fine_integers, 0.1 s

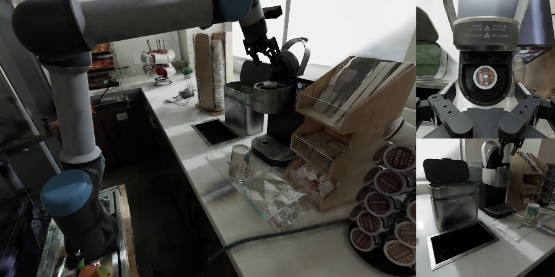R 694 65 372, 43 2 -90, 5 -100 1, 85. Camera 203 -540 520, 33 80 -50, 91 -42 -8
69419,6509,37202,-30600,-733,-6846,8477

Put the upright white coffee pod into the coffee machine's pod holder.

done
